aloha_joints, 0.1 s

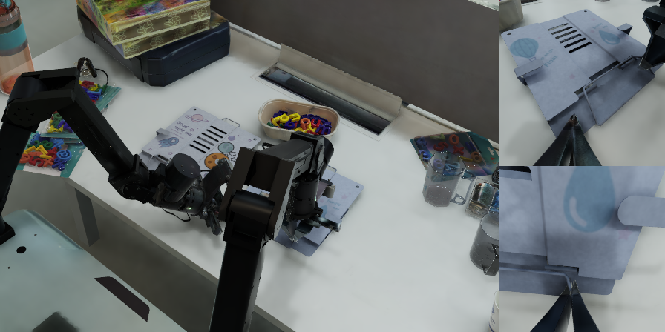R joints 16 116 86 -57 -1 6, 371 -191 19, 2 3 -100, 17 -98 -3, 3. L joints -47 118 53 33 -12 -7, 357 -52 12, 69 -48 -54, -57 -82 1, 0. Camera -370 -648 1054, 57 44 -70, 62 -79 1
[-0.816, 2.059, 0.928, 0.569, -0.211, -0.116, 0.00, 0.280, 2.019, 1.493, -0.988, -0.024, 0.099, 0.03]

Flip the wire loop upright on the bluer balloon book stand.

[-0.817, 2.065, 0.925, 0.537, -0.206, -0.111, 0.00, 0.303, 1.852, 1.258, -0.730, 0.027, 0.125, 0.00]
